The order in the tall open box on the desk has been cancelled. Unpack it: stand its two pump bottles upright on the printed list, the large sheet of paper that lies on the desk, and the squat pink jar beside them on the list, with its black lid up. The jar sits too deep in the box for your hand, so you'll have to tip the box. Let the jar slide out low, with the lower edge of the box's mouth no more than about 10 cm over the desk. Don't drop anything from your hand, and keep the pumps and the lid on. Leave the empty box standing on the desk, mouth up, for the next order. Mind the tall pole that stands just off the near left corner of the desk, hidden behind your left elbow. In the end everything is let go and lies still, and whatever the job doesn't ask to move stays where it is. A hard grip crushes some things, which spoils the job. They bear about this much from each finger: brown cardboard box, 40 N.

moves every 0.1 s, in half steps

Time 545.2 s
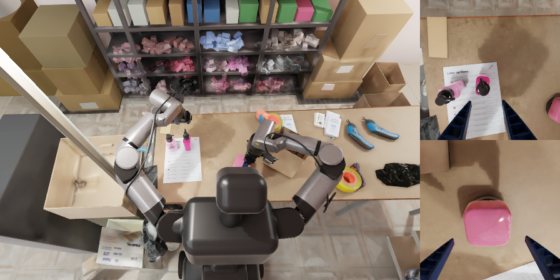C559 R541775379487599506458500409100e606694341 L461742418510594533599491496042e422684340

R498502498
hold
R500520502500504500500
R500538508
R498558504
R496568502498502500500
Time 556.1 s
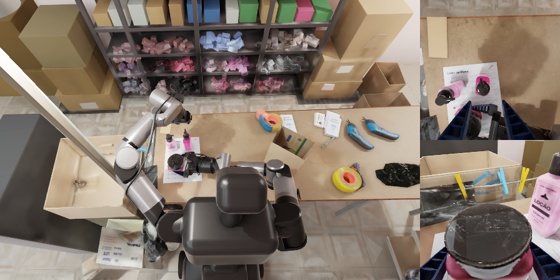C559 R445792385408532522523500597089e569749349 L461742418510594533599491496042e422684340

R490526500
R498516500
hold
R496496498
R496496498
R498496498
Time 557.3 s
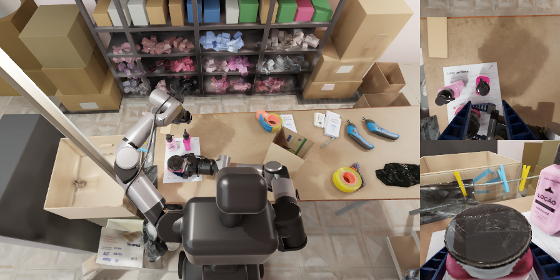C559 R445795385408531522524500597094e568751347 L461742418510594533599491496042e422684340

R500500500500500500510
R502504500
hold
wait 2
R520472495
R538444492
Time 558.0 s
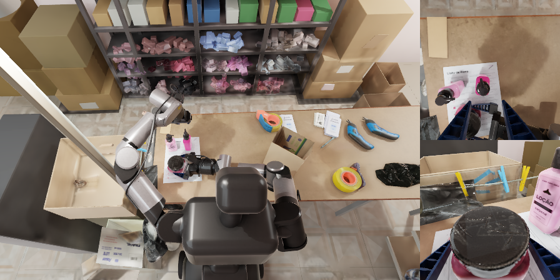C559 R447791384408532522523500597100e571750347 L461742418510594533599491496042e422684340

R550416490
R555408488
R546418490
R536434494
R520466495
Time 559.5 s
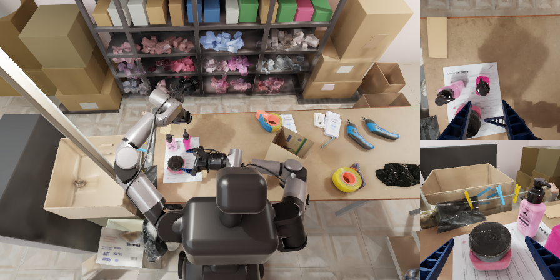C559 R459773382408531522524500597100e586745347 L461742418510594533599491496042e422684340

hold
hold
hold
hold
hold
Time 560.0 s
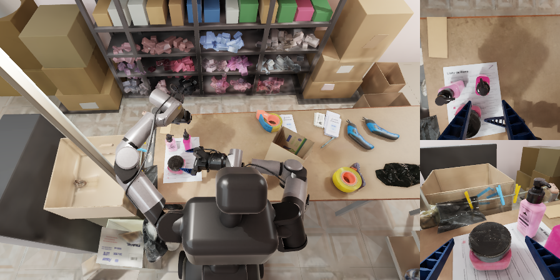C559 R459773382408531522524500597100e586745347 L461742418510594533599491496042e422684340

done
